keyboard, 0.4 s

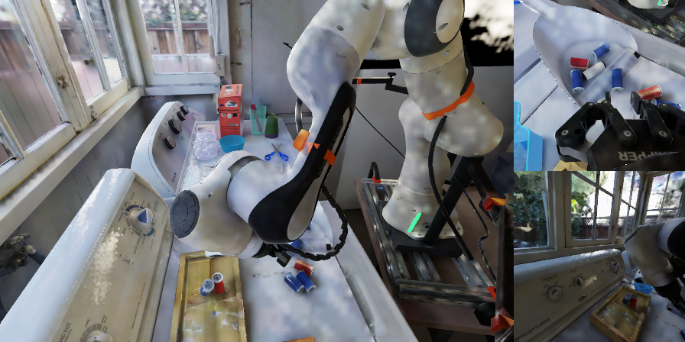R 61 507 430, 50 74 45, 66 2 -75, 40. Camera 558, 0 54 84, 100 0 0

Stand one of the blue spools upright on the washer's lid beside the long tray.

-
